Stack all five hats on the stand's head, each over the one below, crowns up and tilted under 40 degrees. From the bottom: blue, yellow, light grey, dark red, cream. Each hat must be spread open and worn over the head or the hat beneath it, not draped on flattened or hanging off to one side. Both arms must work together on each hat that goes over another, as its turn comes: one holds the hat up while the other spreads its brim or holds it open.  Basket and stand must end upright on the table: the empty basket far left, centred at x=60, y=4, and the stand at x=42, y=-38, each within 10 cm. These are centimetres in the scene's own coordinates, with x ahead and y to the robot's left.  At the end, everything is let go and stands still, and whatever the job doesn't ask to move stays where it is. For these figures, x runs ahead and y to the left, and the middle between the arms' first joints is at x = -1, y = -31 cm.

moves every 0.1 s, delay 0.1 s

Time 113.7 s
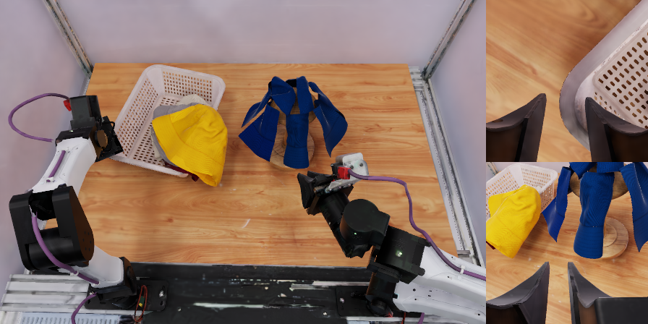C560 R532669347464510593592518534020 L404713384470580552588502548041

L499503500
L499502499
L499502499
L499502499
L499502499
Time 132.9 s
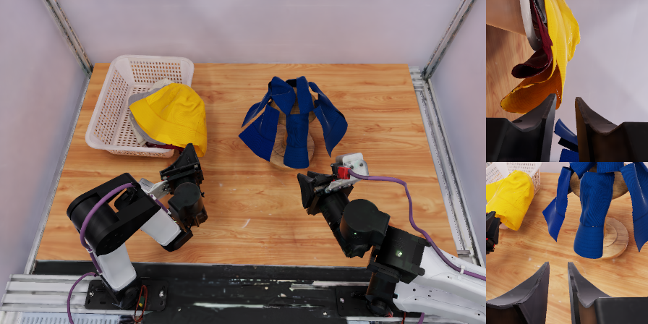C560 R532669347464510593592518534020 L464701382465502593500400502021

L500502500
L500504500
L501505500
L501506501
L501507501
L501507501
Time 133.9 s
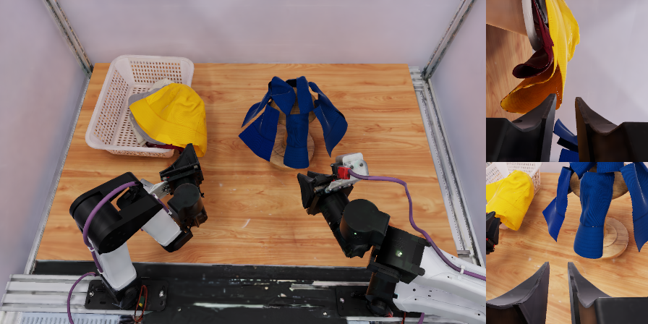C560 R532669347464510593592518534020 L463701382464501593500400501021

L497504513
L498504514
L499504515
L501502516
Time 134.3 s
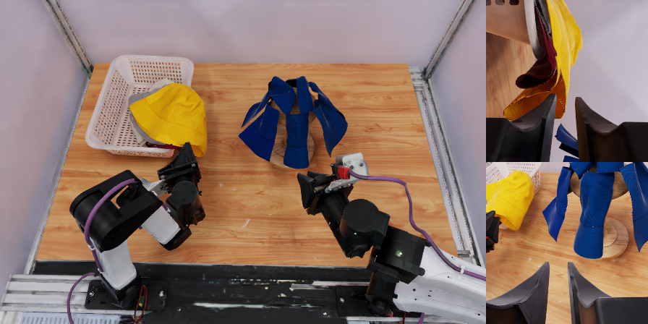C560 R532669347464510593592518534020 L461702384464502593501400502021

L501501517
L502500515
L503501512
L504502510
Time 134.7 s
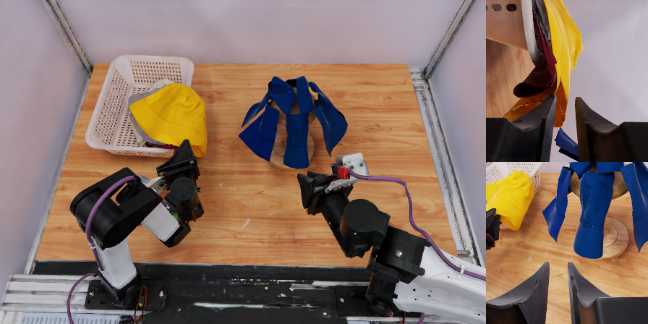C560 R532669347464510593592518534020 L461702386464502593500400502021

L503502509
L503502509
L503502509
L502502508
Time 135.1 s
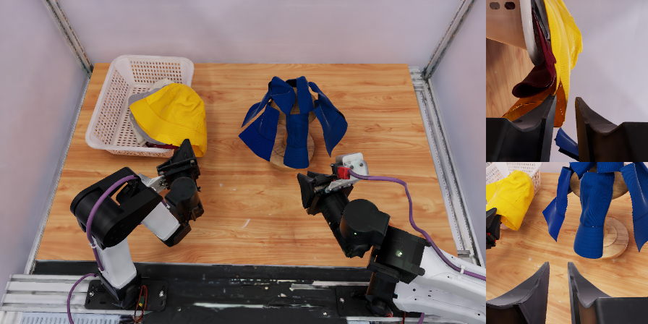C560 R532669347464510593592518534020 L461702386464502593500400502021

L502502505
L501502502
hold
hold
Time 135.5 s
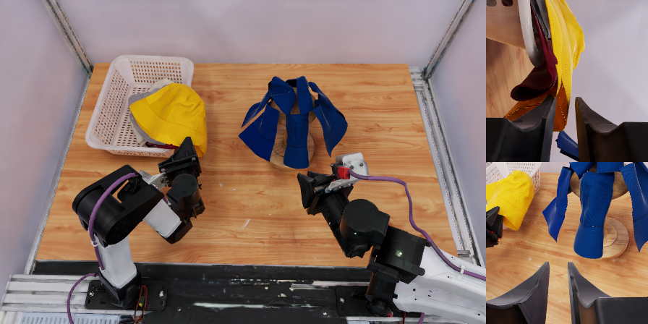C560 R532669347464510593592518534020 L462703388465502594501400502021

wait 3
L500499502
L501499504
L501500504
L501500502
hold
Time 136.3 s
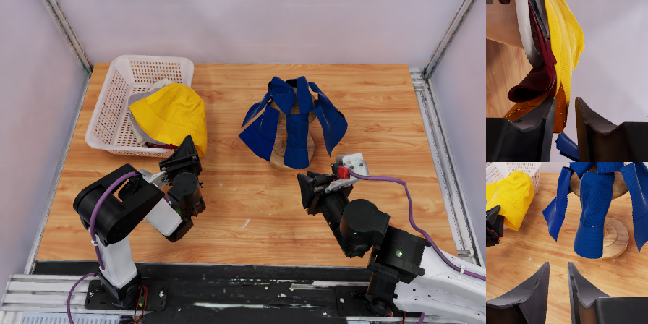C560 R532669347464510593592518534020 L462702389465502594500400502021

hold
hold
hold
L500500500500500500480
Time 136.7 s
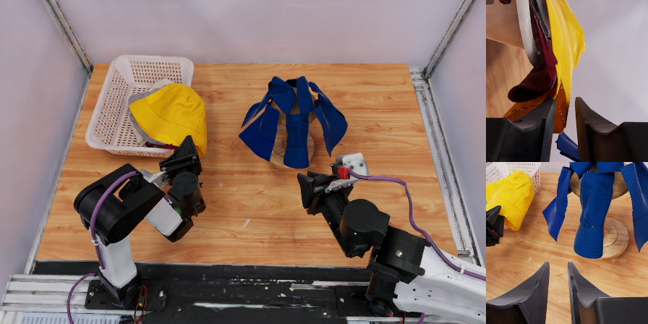C560 R532669347464510593592518534020 L462703389465502594501400502021

L500500500500500500480
L500500500501500500488
hold
hold
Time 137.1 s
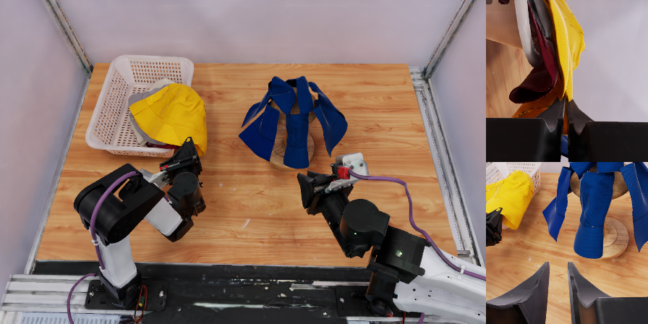C560 R532669347464510593592518534020 L462702389465501594501400502002

hold
hold
hold
hold
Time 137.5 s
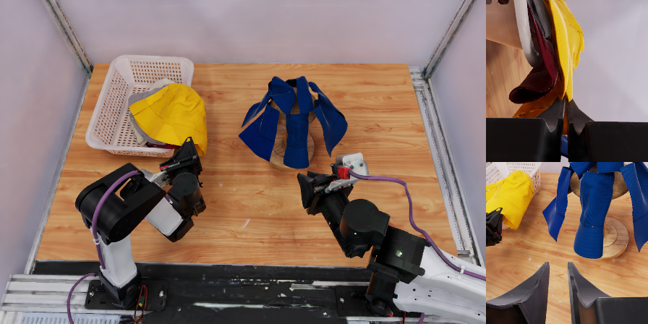C560 R532669347464510593592518534020 L462702389465501594500400501002

hold
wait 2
L500492499
L501482498499501499499
L502470497500502499499
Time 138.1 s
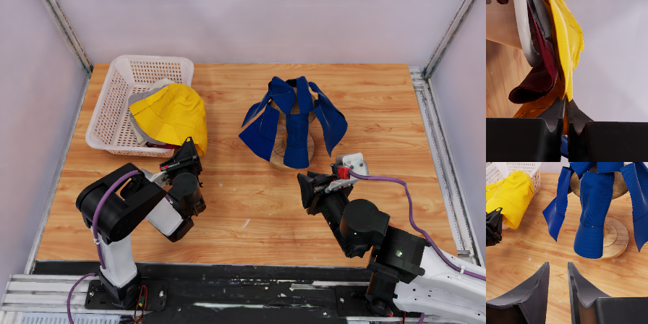C560 R532669347464510593592518534020 L462702389465502594501400502002

L503459497501503497499
L505451496503504496499
L507447497504505496499
L508440497505506495499
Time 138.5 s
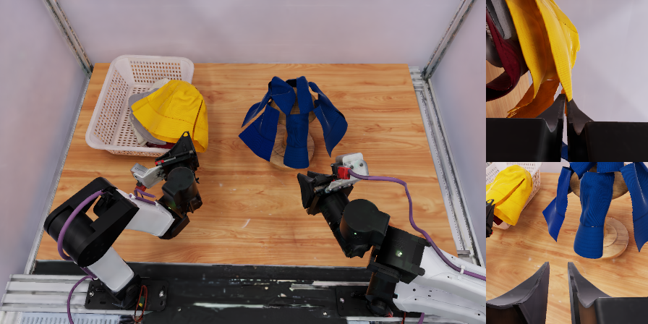C560 R532669347464510593592518534020 L462692388466501594501400502002

L508436497505506495499
L508434496505507495499
L509434495505507495499
L507454496503506497499
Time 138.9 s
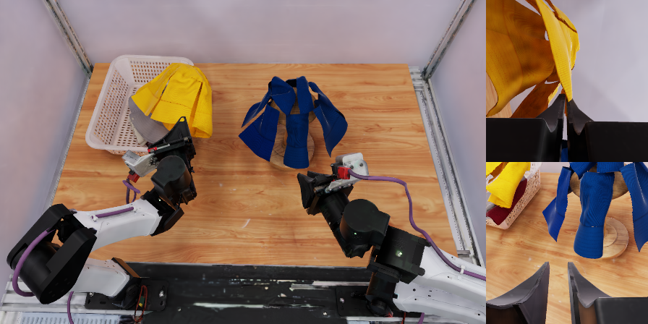C560 R532669347464510593592518534020 L463674387470498595497400497002

L506473498502504498499
L505488498501503498499
L504491499501502498499
L504488499503502496499
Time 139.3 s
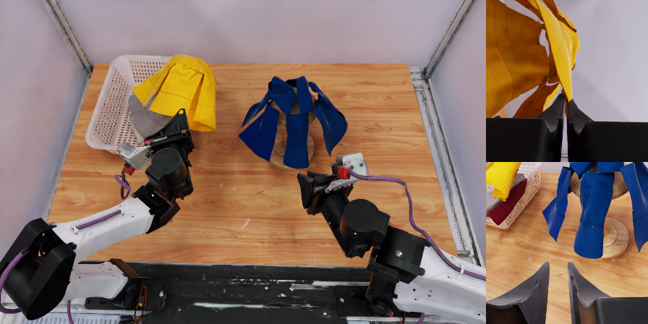C560 R532669347464510593592518534020 L463669387473499596498400498002

L503485499504501496499
L502484499504501495499
L502485498504501496499
L502489498503501497499
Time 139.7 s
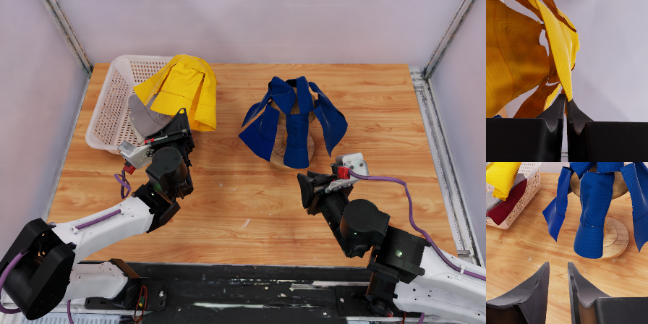C560 R532669347464510593592518534020 L464667387473498596496400497002

L501493498502501498499
L500496499
L500497499
L500498500
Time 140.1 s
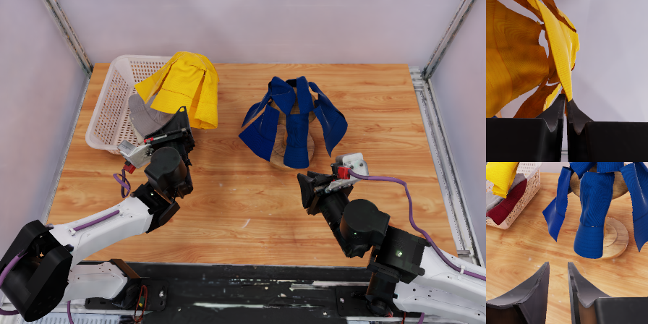C560 R532669347464510593592518534020 L464666386474497597494400496002

hold
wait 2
L502479495501501499499
L505459491501502498499
L507442486501502497499
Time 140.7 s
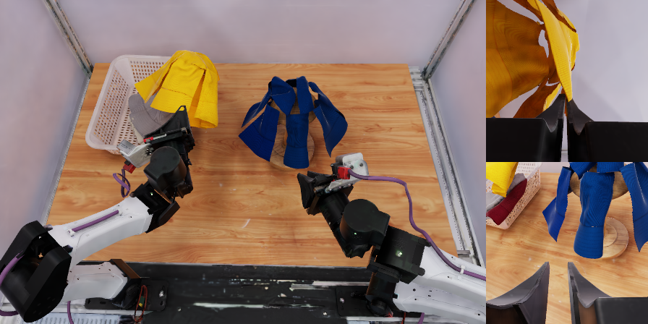C560 R532669347464510593592518534020 L465661386475496597493400494002

L507440483500502498499
L510455481496501501499
L515470481493500504499
L522479477493500504499
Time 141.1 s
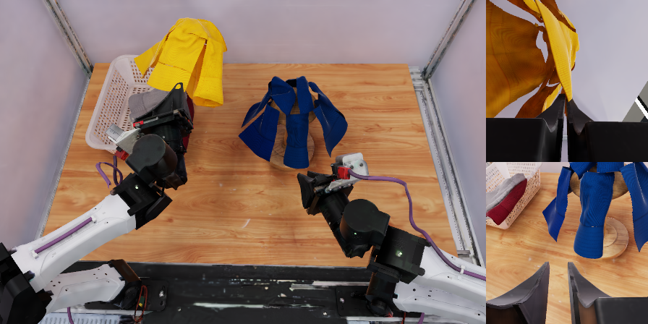C560 R532669347464510593592518534020 L469637379480490597483402487002

L525480474494500503499
L515493483495498504499
L505505494495496506499
L497517504494494508499
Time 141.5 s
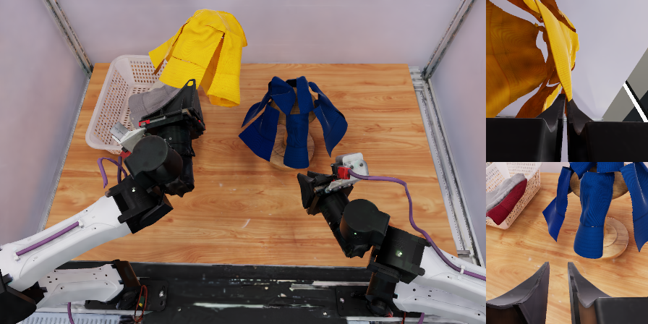C560 R532669347464510593592518534020 L477625371486491599478403488002

L497519506494494509499
L499518506495495508499
L500517506495496508499
L501515505496497507499
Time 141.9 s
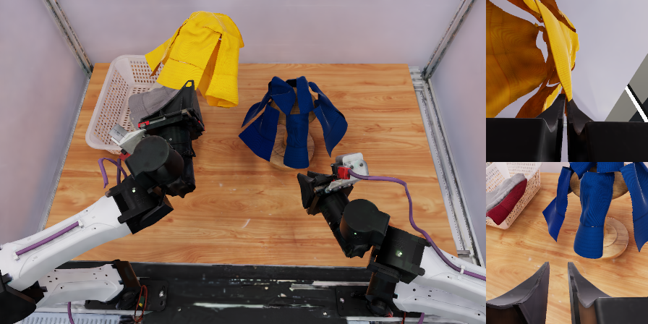C560 R532669347464510593592518534020 L476627371483493598481403489002

L500512504497498505499
L499507502498499503499
L499505502
L499504501
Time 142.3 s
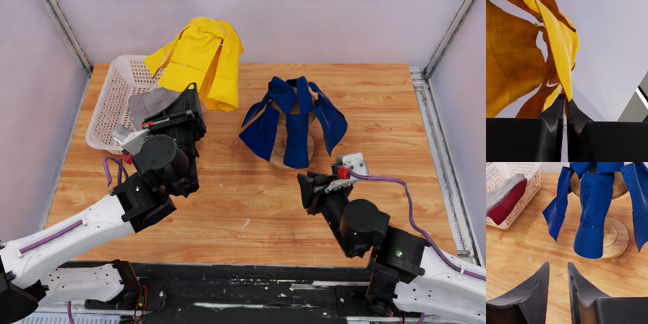C560 R532669347464510593592518534020 L477629372482494598485401492002

L499502501
hold
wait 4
R497498500497500508500
R494497501495500515500
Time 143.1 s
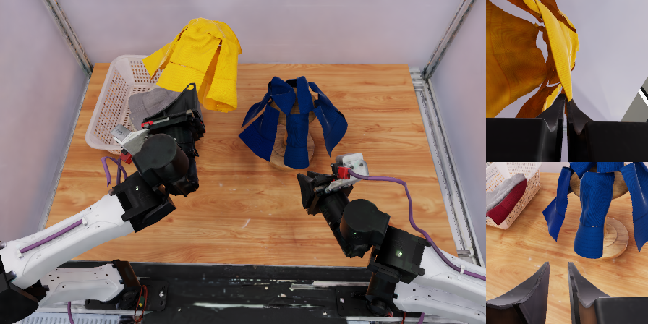C560 R532669347464510593592518534020 L476630372481495598486401492002

R491495502493501521500
R490494503493501524500
R488493503492501527500
R487492503492501528500
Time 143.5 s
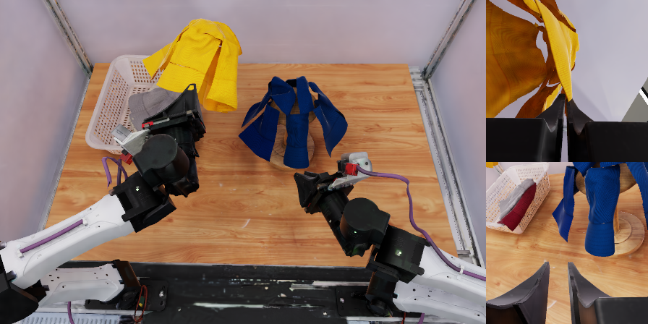C560 R530669347462510592588534532020 L476630372481495598486401492002

R487492504492502528500
R487493504492502528500
R488494504492502528500
R488494504492502529500
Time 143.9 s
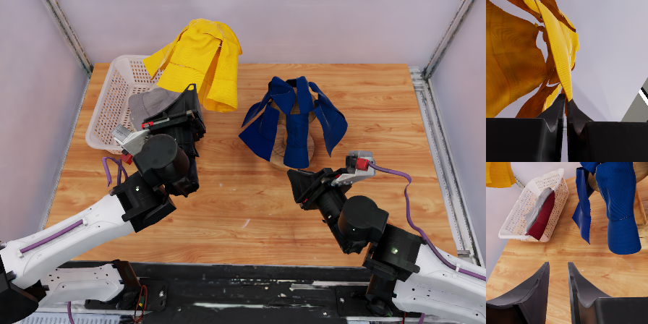C560 R526666348461507592575560527020 L476630372481495598486401492002

R489495504492502529500
R489496504492502528500
R489496504492502527500
R490496504493502525500
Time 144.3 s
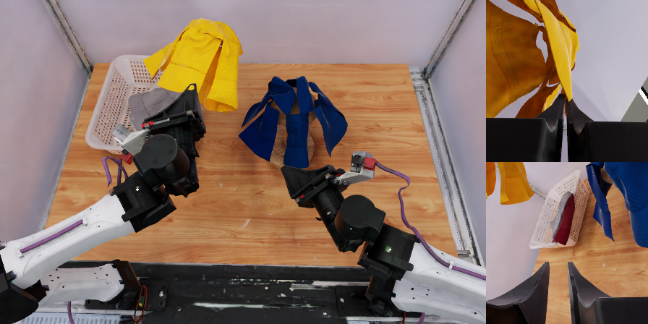C560 R523664349461505592558579521020 L476630372482495598486401492002

R493497504494502521500
R493497504494501521500
R493497503494501521500
R494498503495501518500
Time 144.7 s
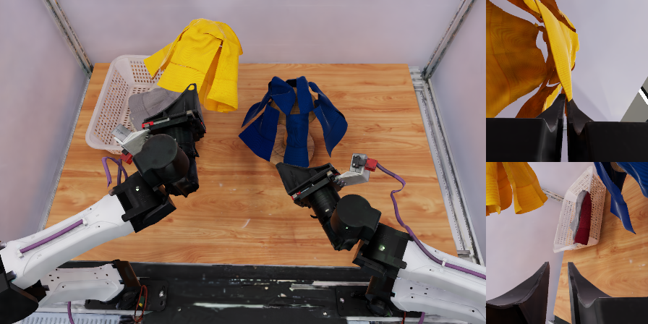C560 R521662349461502592541590515020 L476630372482495598486401492002

R496501503496502512500
R499502502498501507500
R500502501499501504500
R501502501
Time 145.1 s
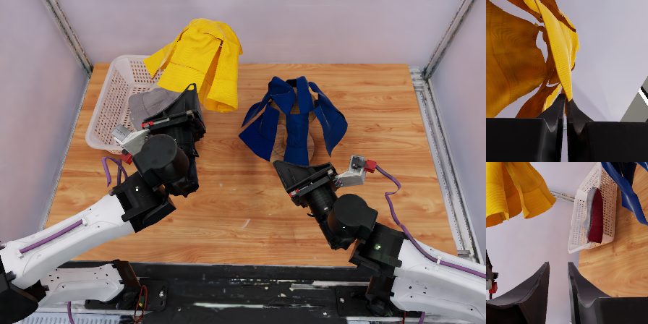C560 R520662350461502592533594512020 L476630372482495598485401492002

R500504501
R501503501
R501502501
hold
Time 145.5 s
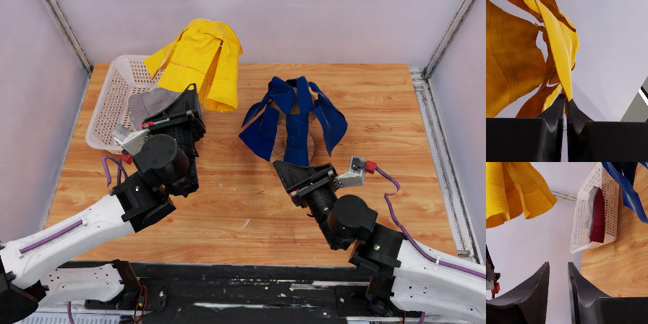C560 R520662350461501592531594512020 L476630372482495598485401492002

hold
R487501508498502505500
R476501513496503510500
R468501517495504513500
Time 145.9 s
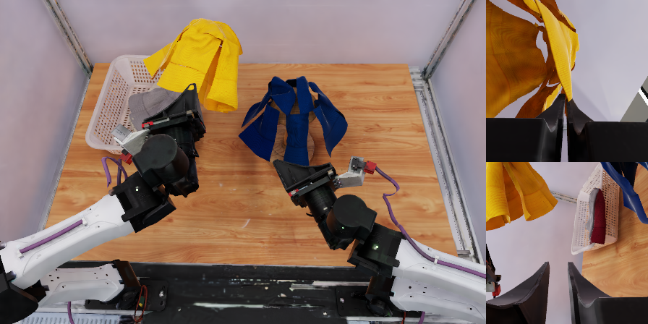C560 R517664352463502593530595509020 L476630372482495598485401492002

R476493512497503512500
R481477509500503516500
R485465507502503518500
R483467509502503517500
